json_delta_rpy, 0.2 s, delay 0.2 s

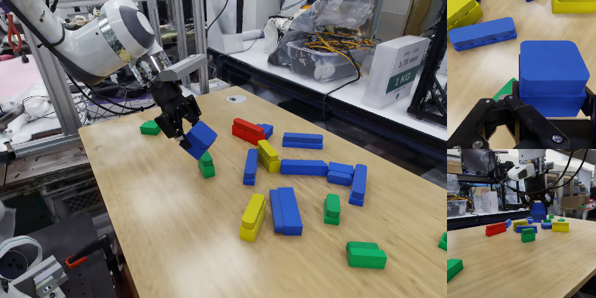R 470 161 143, 24 -41 -88, -85 -53 1, 64. Camera 217 -393 503, 44 71 -55, 84 -55 -5

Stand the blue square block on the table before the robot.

{"arm": {"position": {"x": -15.6, "y": -19.0, "z": -36.6}, "rotation": {"roll": -9.0, "pitch": -5.8, "yaw": 2.1}, "grip": 0.27}}
